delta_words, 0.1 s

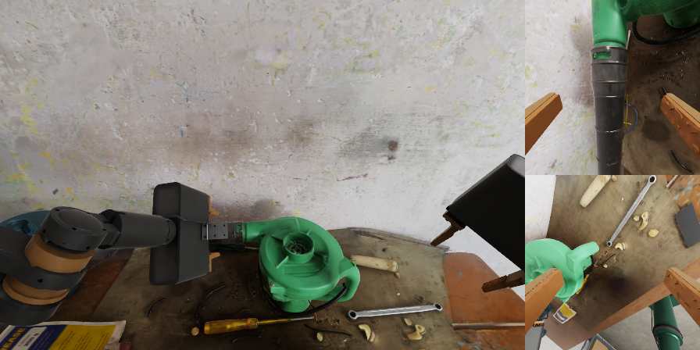R 292 301 235, -22 94 26, 61 34 -72, 72. L -97 368 352, 29 70 65, 6 66 -75, 72. Base. Head 0 33. Camera 564, 0 55 84, 100 0 0

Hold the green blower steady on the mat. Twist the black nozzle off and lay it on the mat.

R right 0 L right 0 tipaway 0 B510499500
